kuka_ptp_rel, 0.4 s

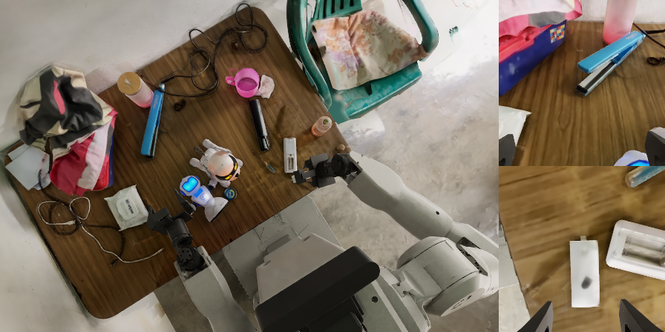R joints 33 -32 5 124 36 -31 69, 266 -206 61, 11 38 -92, 96 -27 0, 45. L joints -32 3 2 -125 5 27 0, 436 238 167, 91 -1 -41, 0 -100 3, 90. Camera 306 6 1314, 7 -4 -100, -52 -85 0

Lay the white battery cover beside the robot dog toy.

R: PTP_REL {A1 -0.49, A2 -0.23, A3 0.57, A4 -0.77, A5 -0.17, A6 0.75, A7 0.35}
R: GRIP(46.0)
L: GRIP(89.3)
